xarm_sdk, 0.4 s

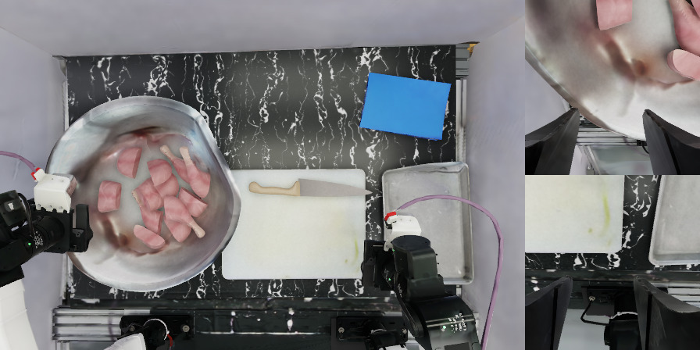R 235 -261 165, 15 0 -99, 1 -100 0, 60. L 314 431 178, 16 6 -99, -11 -99 -8, 60. Camera 455 0 852, -2 1 -100, 0 -100 -1
right.set_servo_cartesian([235.2, -261.2, 165.3, 180.0, -8.8, 0.5])
right.set_gripper_position(576)
left.set_servo_cartesian([314.2, 430.7, 178.0, -175.5, -8.5, -7.0])
left.set_gripper_position(582)

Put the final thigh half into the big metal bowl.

right.set_servo_cartesian([235.3, -261.3, 165.4, 180.0, -8.8, 0.5])
right.set_gripper_position(582)
left.set_servo_cartesian([311.8, 429.1, 179.5, -175.8, -8.6, -6.9])
left.set_gripper_position(579)
